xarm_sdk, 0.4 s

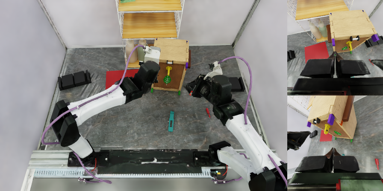R 286 -166 223, 83 43 -36, 17 -81 -56, 0. L 349 -7 259, 91 -22 -34, -23 -97 -1, 0. Camera -189 12 955, 50 2 -87, 0 -100 -3
right.set_servo_cartesian([285.6, -166.0, 222.9, -122.7, -48.0, -37.3])
right.set_gripper_position(0)
left.set_servo_cartesian([348.7, -7.3, 259.3, -179.0, -70.1, -14.5])
left.set_gripper_position(0)

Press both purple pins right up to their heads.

right.set_servo_cartesian([306.9, -170.0, 250.0, -152.0, -65.5, -22.1])
left.set_servo_cartesian([355.0, -7.8, 265.1, -180.1, -71.0, -15.5])
